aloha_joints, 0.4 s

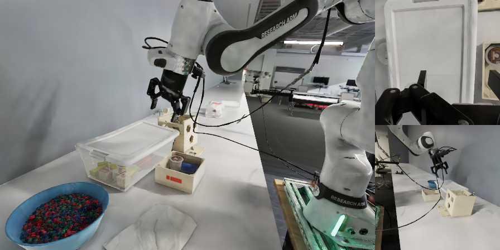R joints 13 -6 -3 -127 -26 136 -54, 583 48 210, 33 -25 -91, -93 10 -36, 80. Camera 347 609 362, 24 -93 -29, -96 -27 8
[0.223, -0.105, -0.048, -2.216, -0.457, 2.375, -0.935, 0.92]

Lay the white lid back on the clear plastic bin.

[0.220, -0.097, -0.046, -2.209, -0.455, 2.375, -0.937, 0.91]
